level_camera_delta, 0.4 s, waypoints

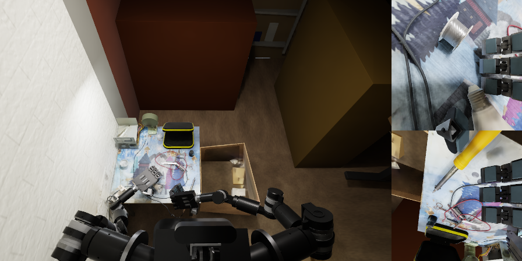R -9 1533 478, 27 62 74, 91 8 -41, 48, tips -111 -61 134, -112 -116 135, -88 -135 136, -64 -154 127. L -241 1573 548, -12 99 2, 12 -1 99, 50, tips -110 62 133, -113 118 132, -89 138 134, -67 158 127. Camera 1588, 2 84 53, 100 -3 0

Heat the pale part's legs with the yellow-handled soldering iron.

R500501497500500500499t500500500i500500500m500500500r500501500 L504498498500501500499t500500500i500501501m500500500r500500500
